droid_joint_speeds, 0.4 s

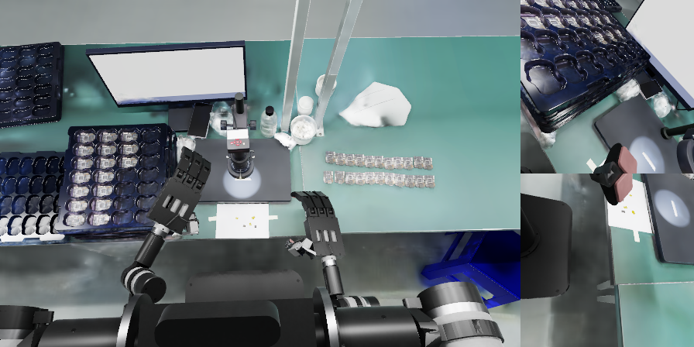R joints 70 -91 -98 -90 15 -11 -1, 318 -196 137, 47 86 -20, 63 -48 -61, 117, tips -37 85 166, 68 209 226, 65 237 201, 67 256 169. L joints 94 104 107 107 149 21 73, 425 165 262, 23 -68 -70, -96 -29 -4, 118, tips -32 -92 165, 54 -217 211, 51 -244 186, 49 -262 153. Camera 60 -48 1466, 34 -2 -94, -4 -100 1

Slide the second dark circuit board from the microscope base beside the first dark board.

done
